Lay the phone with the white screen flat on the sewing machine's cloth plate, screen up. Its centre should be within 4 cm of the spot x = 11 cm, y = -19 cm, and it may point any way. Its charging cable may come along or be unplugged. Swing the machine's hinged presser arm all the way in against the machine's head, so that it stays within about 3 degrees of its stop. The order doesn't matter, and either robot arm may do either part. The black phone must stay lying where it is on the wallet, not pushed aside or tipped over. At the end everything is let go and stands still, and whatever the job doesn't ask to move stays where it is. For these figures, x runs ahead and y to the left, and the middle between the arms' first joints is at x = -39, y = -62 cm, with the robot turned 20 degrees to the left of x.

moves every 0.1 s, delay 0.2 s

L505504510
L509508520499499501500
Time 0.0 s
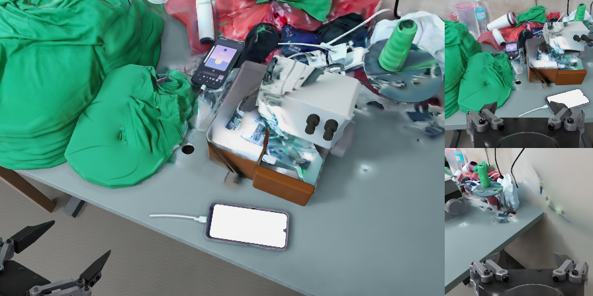C563 R674621273475558577594497533090e663592132 L453623280536559572590498456090e448588141

L519514534498500501500e470487527
L525518544498500501500e462482539
L529525548496500501500
L530526551496500501500
L529524553496500501500e461482568
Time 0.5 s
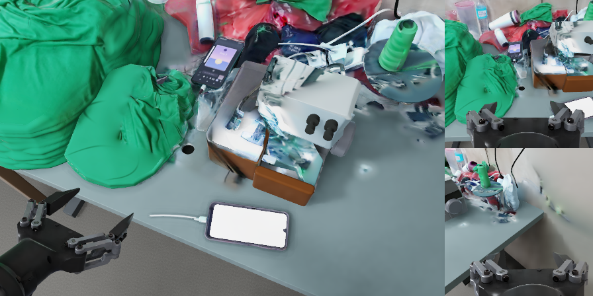C563 R674621273475558577594497533090e663592132 L460629296533561572591500458090e437584153

L528525553496500501500e465472574
L526527552496500502500
L525528552496499502500
L525526553497499502500
L524527552497499503500
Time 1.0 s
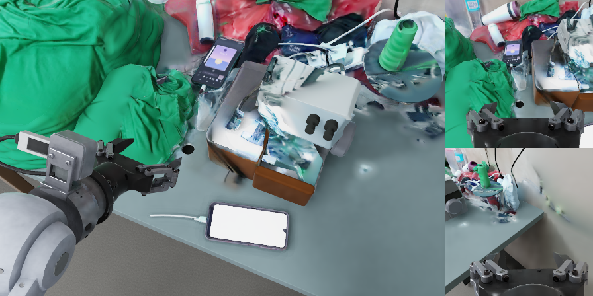C563 R674621273475558577594497533090e663592132 L474641323531566569592499460090e421576188

L521529547497499502500
L520530542
L513528533
L510524526
L505517517
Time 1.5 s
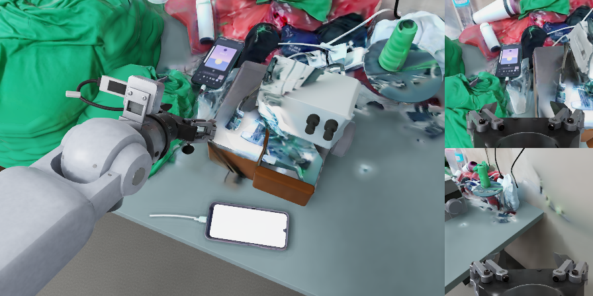C563 R674621273475558577594497533090e663592132 L487653347529568567592499461090e422564225

L503511510
L500505505
L499502502
hold
hold
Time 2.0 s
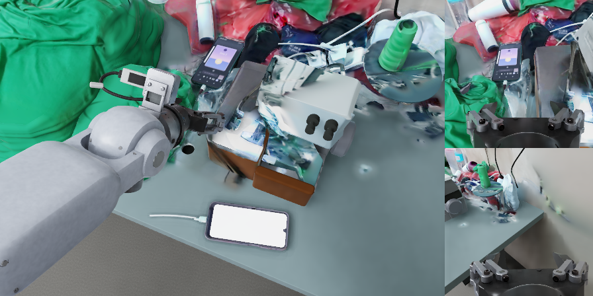C563 R674621273475558577594497533090e663592132 L489659354529569567592499461090e426563237

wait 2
L503501498
L505501497
L510501495
L513500494
L516500493
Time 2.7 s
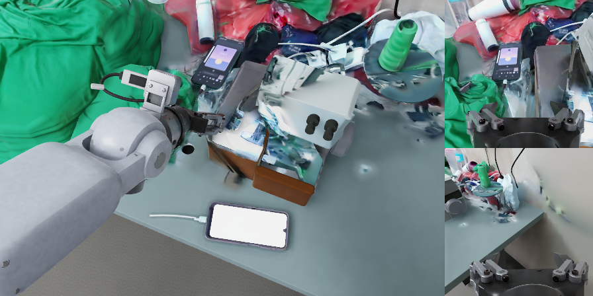C563 R674621273475558577594497533090e663592132 L490659353528569567592499461090e426563237

L517500493
L516501493
L515501494
L512500495
L511500495
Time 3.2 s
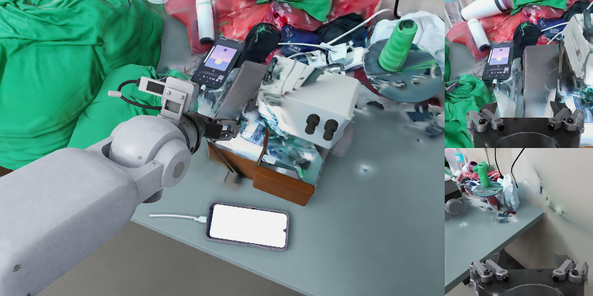C563 R674621273475558577594497533090e663592132 L496660351528569567592500462090e426563238

L508500497
L506500498
L503500499
L503500499
L503500499
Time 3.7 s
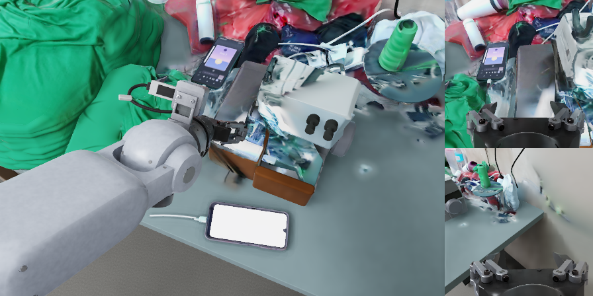C563 R674621273475558577594497533090e663592132 L499660349528569567592500462090e426563238

L503500499
L503500499
L502500498
L502500499
L502500499
L498492491499503501500
L494484482499506501500
L493478470499515502500
L490479462498521504500
L489488463498524505500
L496497465498527506500
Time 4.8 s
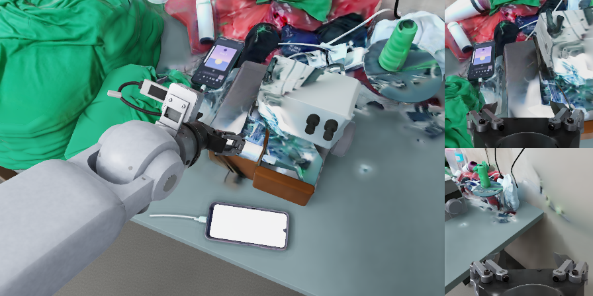C563 R674621273475558577594497533090e663592132 L499654339538571559584500446090e423563229

L497505466498527506500
L497507469498527506500
L498509469498527506500
L499509470498528506500
L500512470497528506500
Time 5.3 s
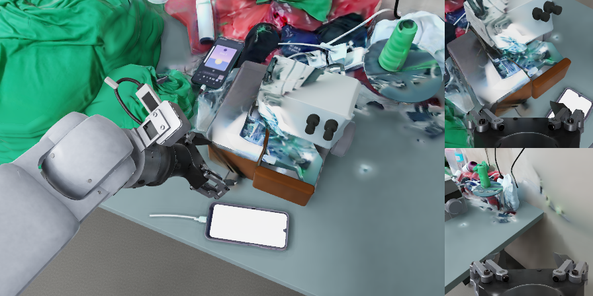C563 R674621273475558577594497533090e663592132 L500655318555578531545503411090e421564220

L500515471497528506500
L502525475498525506500
L504535478498522506500
L504537486498514504500
L502535495499507502500
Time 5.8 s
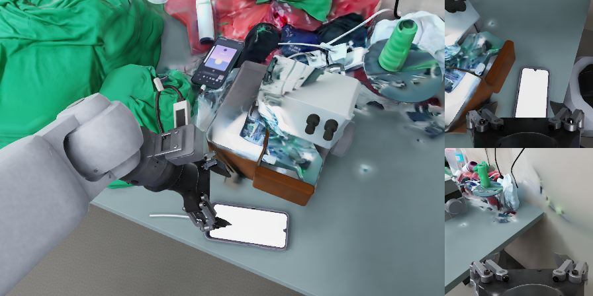C563 R674621273475558577594497533090e663592132 L503663302555584499496502400090e423561230

L498526500499503502500
L497518501
L497508504
L496504503
L496501503
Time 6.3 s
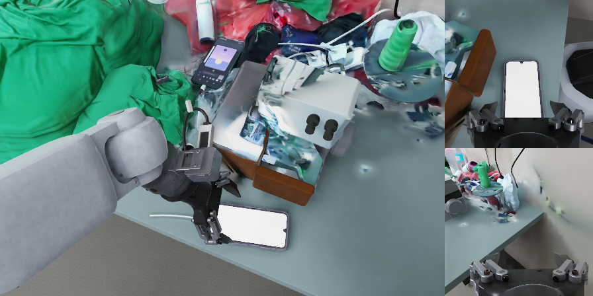C563 R674621273475558577594497533090e663592132 L505675299552585490484499401090e427561240

L496501504
L496501504
L497501503
L498500501
hold
hold
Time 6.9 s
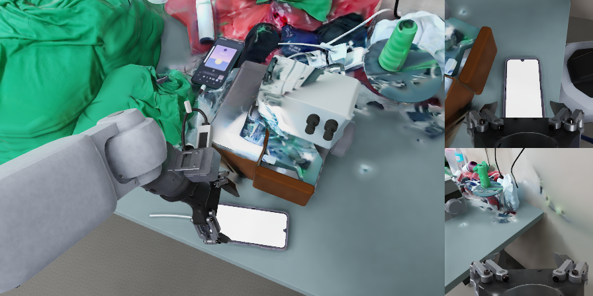C563 R674621273475558577594497533090e663592132 L505675299551585491484499401090e427561240

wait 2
L500503500
L500505499
L500510498
L500513497
L500514497
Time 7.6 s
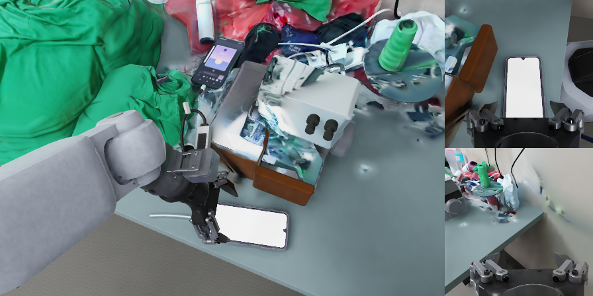C563 R674621273475558577594497533090e663592132 L504677300551585492485500401090e427561241

L500514498
L501511499
L500509499
L501506499
L500505499
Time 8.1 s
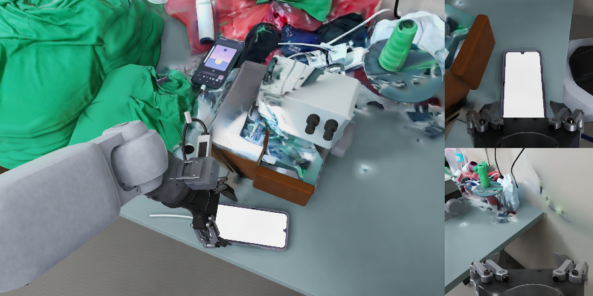C563 R674621273475558577594497533090e663592132 L504682299551586492485499401090e429562243

L501503499
hold
hold
hold
L501500499500501499473
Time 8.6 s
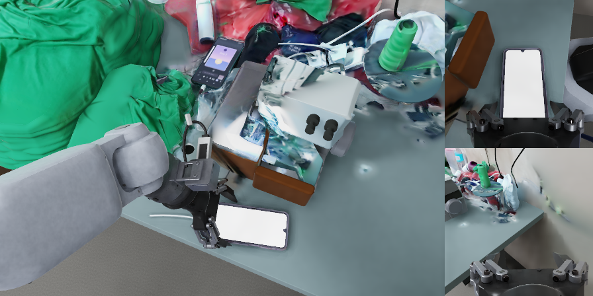C563 R674621273475558577594497533090e663592132 L504684299551586491485499401090e429563244

L501500499500501500473
L500500499500500500481
L499500500500500500484
L500500499500500500484
L500500499500500500484
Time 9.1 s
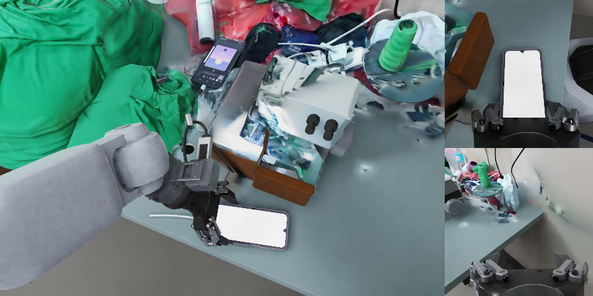C563 R674621273475558577594497533090e663592132 L505684299551585491484500401080e429563244

L498489500
L497477500
L497458504501496499490
L496445506502493498490
L492439509503486496490
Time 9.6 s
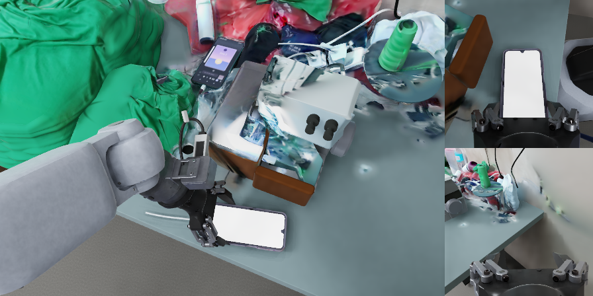C563 R674621273475558577594497533090e663592132 L503679298551586491485498401080e427562239

L489440510504481496490
L487456512504476495490
L487469514504474494490
L484483513503472494490
L485487513504471494490
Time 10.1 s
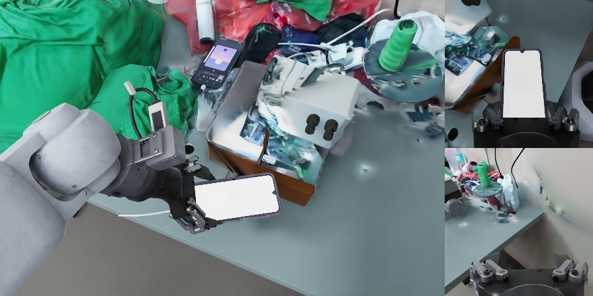C563 R674621273475558577594497533090e663592132 L496655302554583511518501402080e420566215

L485492512504472495490
L486493513503472495490
L488494517503472495490
L489496519503472496490
L495497529501473497490e498490515
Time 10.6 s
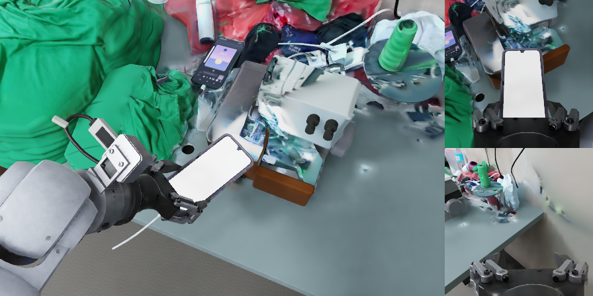C563 R674621273475558577594497533090e663592132 L487652309546578543566502425080e419575198

L500498538499474498490e496475541
L511500549496484501490
L520502554494492503490
L521503557494495505490
L521509550494497505490
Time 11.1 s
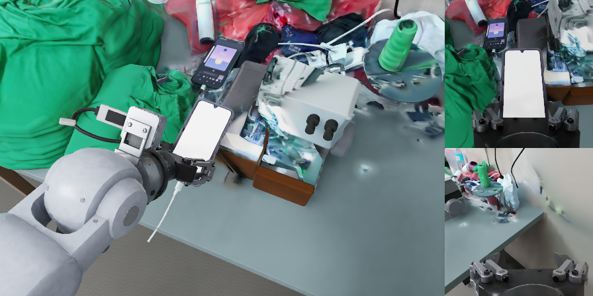C563 R674621273475558577594497533090e663592132 L487652327528578556591498458080e420567213

L519513537495499503490
L517513528496500502490
L511510517497500502490e522482532
L508505512e519481522
L501500507
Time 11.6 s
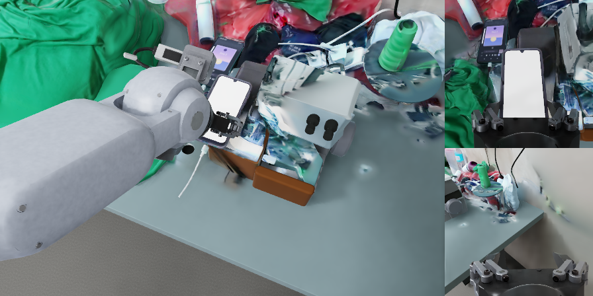C563 R674621273475558577594497533090e663592132 L497658345521585548592499461080e432553246

L499498504
L500497503
L501496503
L501497503
L501498502
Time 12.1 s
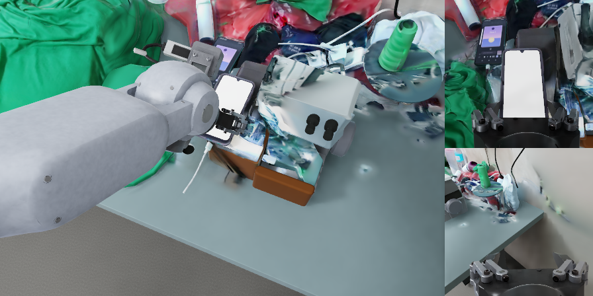C563 R674621273475558577594497533090e663592132 L498660347520586547592500461080e436549251

L501499501
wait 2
L502500500
L503501500
L503503500
L503504499e507490506
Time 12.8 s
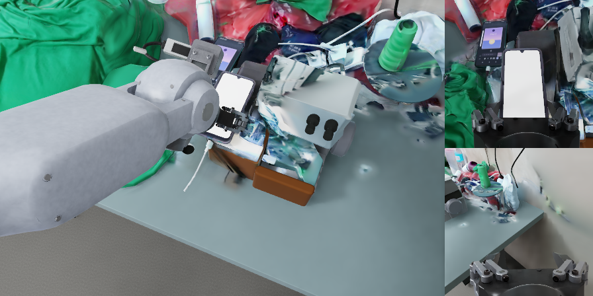C563 R674621273475558577594497533090e663592132 L499659348520585548592500461080e436548251

L502505498e509488507
L499504499
L498505498
L499505499
L499506499e506494505
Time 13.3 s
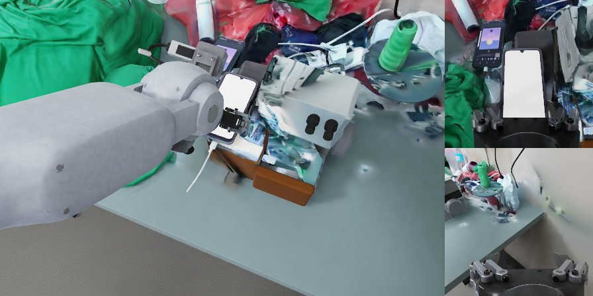C563 R674621273475558577594497533090e663592132 L500660348521585548592500461080e438545253

L499507499e507492506
L500500500500500500490
L500500500
hold
hold
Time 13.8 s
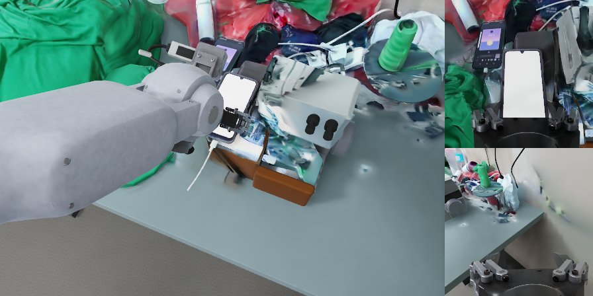C563 R674621273475558577594497533090e663592132 L500661349521585549592500461080e440543255

hold
L500502499500500500514
L500501499500500500507
L500501499500500500506
L501502498
L501502498
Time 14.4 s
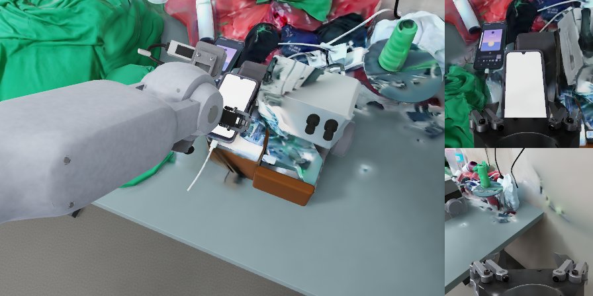C563 R674621273475558577594497533090e663592132 L500660349520585549592500462085e440543254

L501501498
L499494496
L498486494
L493476489502500499500
L487470485505500498500
L482472481507500498500e474501454
L482475479509500497500e473508450
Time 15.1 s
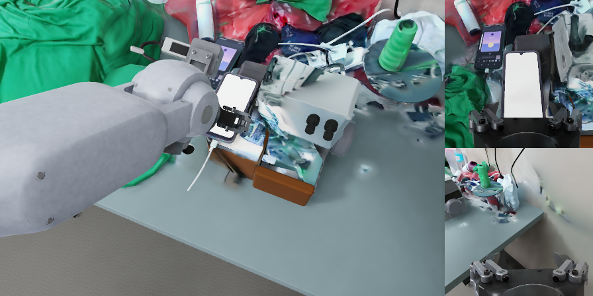C563 R674621273475558577594497533090e663592132 L499654345522584550592499461086e436543248

L485481481507499497500
L488485484505499497500
L491488492504500499500
L494492496503499499500
L496496499e499498494
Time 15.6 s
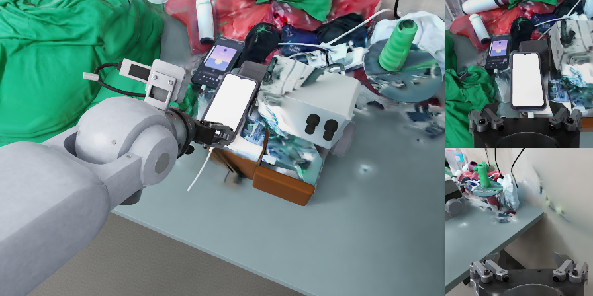C563 R674621273475558577594497533090e663592132 L492645336526577559592499460086e425548227

L496499501e501494499
L496499502
L496499502
L496499502
L497499502
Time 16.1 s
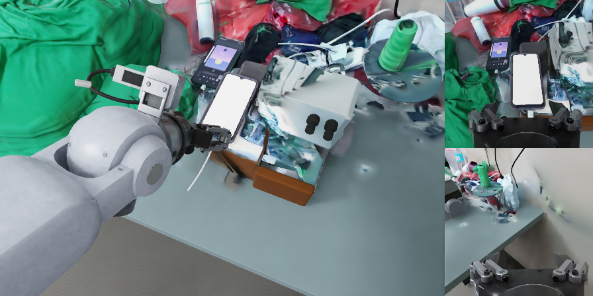C563 R674621273475558577594497533090e663592132 L491643335527575560592499460086e423549224

L497499502
L498499501
hold
hold
hold
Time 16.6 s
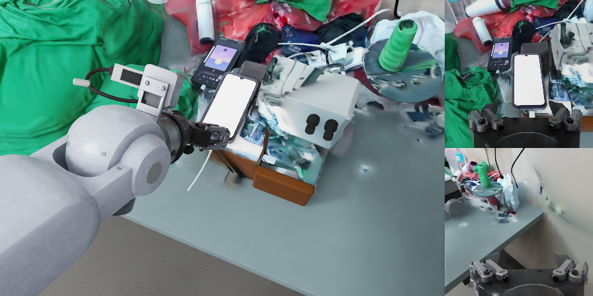C563 R674621273475558577594497533090e663592132 L491643336526575561592499461086e423549223

hold
hold
hold
hold
hold
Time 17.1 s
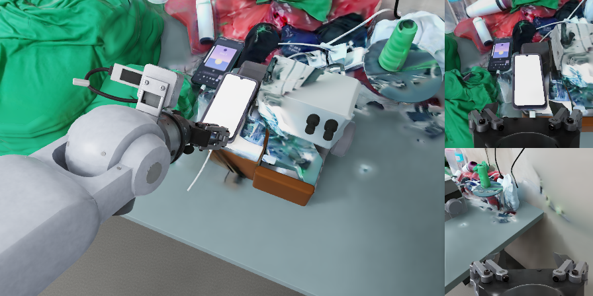C563 R674621273475558577594497533090e663592132 L491643336526575561592499461086e423549223

hold
hold
hold
hold
hold
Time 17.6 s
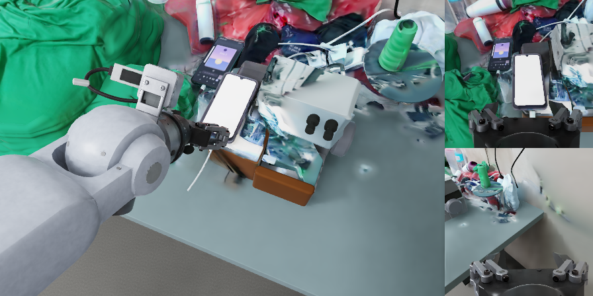C563 R674621273475558577594497533090e663592132 L491643336526575561592500461086e423549223

hold
hold
hold
hold
hold
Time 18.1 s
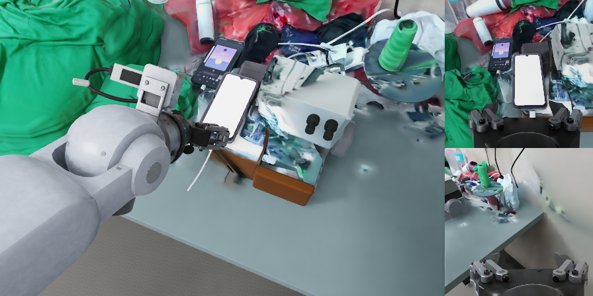C563 R674621273475558577594497533090e663592132 L491643336526575561592500461086e423549223

done
